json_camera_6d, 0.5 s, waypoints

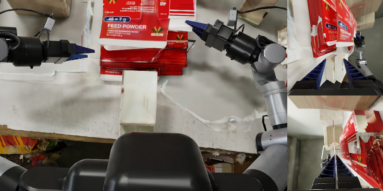R 151 -249 866, -81 -55 19, 8 23 97, 5. L -186 -143 859, 82 -12 56, 55 -13 -83, 62. Camera 992, 0 -18 -98
{"right": {"position": [0.151, -0.249, 0.866], "rotation": [0.578, -0.803, 0.141, 0.078, 0.227, 0.971], "gripper": 0.005}, "left": {"position": [-0.186, -0.143, 0.859], "rotation": [-0.169, -0.985, 0.038, 0.548, -0.126, -0.827], "gripper": 0.062}}

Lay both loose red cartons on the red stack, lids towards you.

{"right": {"position": [0.137, -0.269, 0.906], "rotation": [0.562, -0.814, 0.146, 0.147, 0.273, 0.951], "gripper": 0.020}, "left": {"position": [-0.182, -0.113, 0.842], "rotation": [-0.103, -0.994, -0.041, 0.564, -0.024, -0.825], "gripper": 0.063}}
